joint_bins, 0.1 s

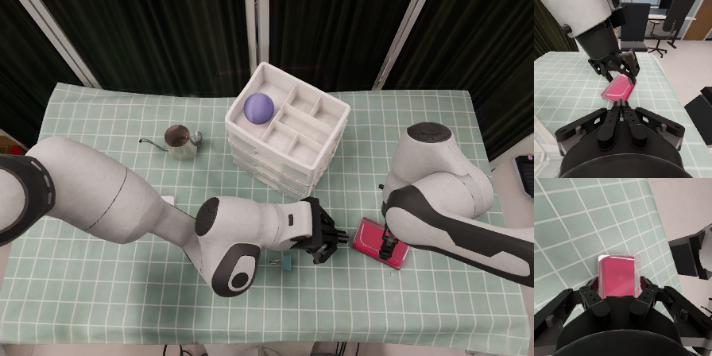R joints -85 46 67 -139 -57 116 99, 354 -347 31, -37 -4 -93, -85 43 32, 79. L joints 19 61 -54 -139 25 201 10, 353 -227 75, 2 -82 -58, -100 -3 1, 1. Camera 175 -64 878, 37 0 -93, 1 -100 0

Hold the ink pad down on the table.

136 135 124 142 138 113 120 207 128 128 128 128 128 128 128 1
